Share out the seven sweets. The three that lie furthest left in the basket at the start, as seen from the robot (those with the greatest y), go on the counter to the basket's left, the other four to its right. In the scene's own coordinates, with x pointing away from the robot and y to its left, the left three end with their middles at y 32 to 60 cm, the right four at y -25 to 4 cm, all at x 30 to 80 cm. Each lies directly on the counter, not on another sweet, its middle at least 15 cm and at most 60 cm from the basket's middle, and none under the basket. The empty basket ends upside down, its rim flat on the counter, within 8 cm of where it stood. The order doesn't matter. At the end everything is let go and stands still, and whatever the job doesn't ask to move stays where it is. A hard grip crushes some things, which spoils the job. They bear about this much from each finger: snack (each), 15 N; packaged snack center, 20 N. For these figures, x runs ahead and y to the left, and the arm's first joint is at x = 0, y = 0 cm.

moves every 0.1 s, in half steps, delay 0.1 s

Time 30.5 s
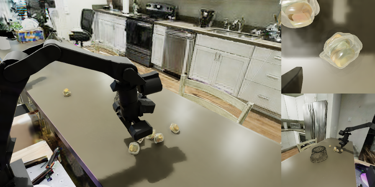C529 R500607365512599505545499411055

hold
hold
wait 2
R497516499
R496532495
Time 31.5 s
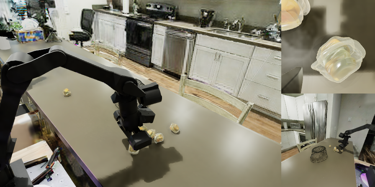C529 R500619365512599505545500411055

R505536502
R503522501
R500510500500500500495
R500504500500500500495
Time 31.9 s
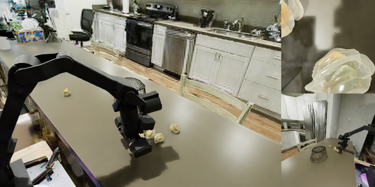C529 R501623365512599506545500411052

R500502500500500500495
R500500500500500500495
R500502500500500500495
R500500500500500500495
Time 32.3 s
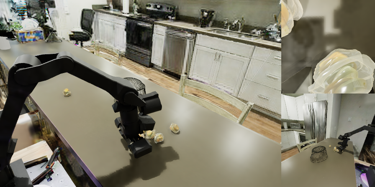C529 R501623365512599506545500411042

R500500500500500500495
R502500499500500500495
R500500500500500500495
R500500500500500500495
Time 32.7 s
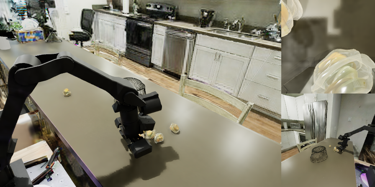C529 R501624365512599506545500411035

R500500500500500500495
R500500500500500500495
R500498500500500500495
R500500500500500500509
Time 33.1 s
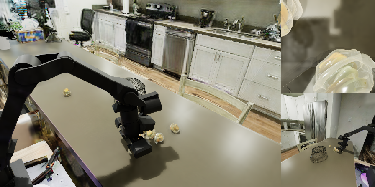C529 R501624365512599505545500411034

hold
hold
hold
R496482501
R492466503
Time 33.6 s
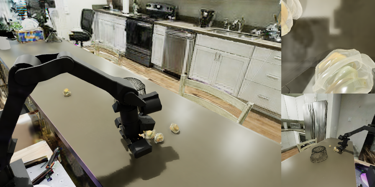C529 R501623365512599505545500411035

R477442523500492500500
R463426543499484498500
R442426576502472495500
R430436595504466494500
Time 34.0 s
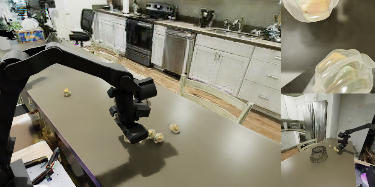C529 R492608376513599508556499417035

R419452610504460494500
R416462614504460492500
R416472615505460492500
R415478618508460493500
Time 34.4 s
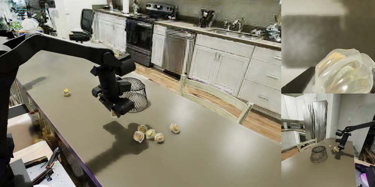C529 R478602396514598514575499434035

R417486617508460493500
R415488618508462493500
R413494619509464495500
R413500617509464495500
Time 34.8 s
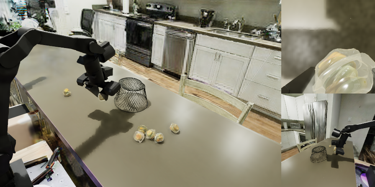C529 R459600422513596524591498459035

R413504617509466495500
R414510616509468495500
R414516616509472497500
R416522615509474497500
